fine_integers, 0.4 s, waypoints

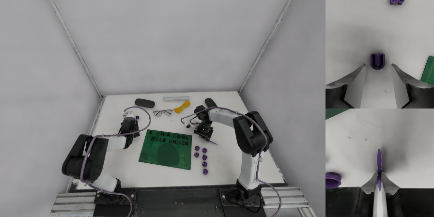R 314 -202 13, 0 -1 -100, 88 -48 1, 6. L 360 272 35, 76 14 -64, 19 -98 1, 45. Camera -115 52 825, 64 3 -76, 1 -100 -3
31400,-20195,1342,26928,15943,-22,635,35956,27242,3452,-27659,-2657,-13037,4508

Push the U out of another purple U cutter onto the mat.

31088,-20091,4569,26885,16028,-188,0,36027,27210,3509,-27688,-2672,-13038,4630
